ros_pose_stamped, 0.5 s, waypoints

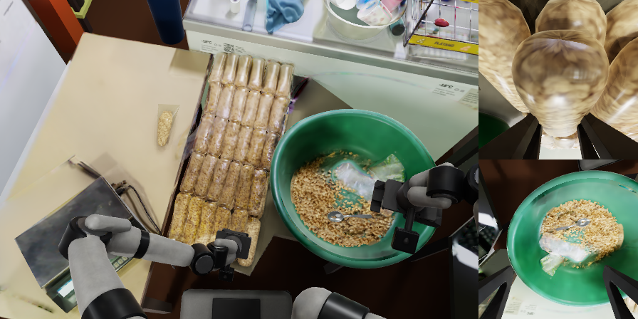R 296 -373 396, -2 -8 -100, 28 96 -8, 90. L 308 -3 58, 49 -9 -87, 20 98 1, 32. Camera 58 -38 1216, 40 2 -92, 3 -100 -2
right_pose: {position: {x: 0.2956, y: -0.3730, z: 0.3962}, orientation: {x: -0.141, y: -0.989, z: 0.040, w: 0.006}}
right_gripper: {position: 0.0895}
left_pose: {position: {x: 0.3081, y: -0.0034, z: 0.0577}, orientation: {x: 0.099, y: 0.961, z: -0.020, w: 0.258}}
left_gripper: {position: 0.0316}

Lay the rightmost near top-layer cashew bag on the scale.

right_pose: {position: {x: 0.2958, y: -0.3728, z: 0.3964}, orientation: {x: -0.141, y: -0.989, z: 0.040, w: 0.006}}
right_gripper: {position: 0.0893}
left_pose: {position: {x: 0.3079, y: 0.0176, z: 0.1294}, orientation: {x: 0.101, y: 0.962, z: -0.022, w: 0.253}}
left_gripper: {position: 0.0177}
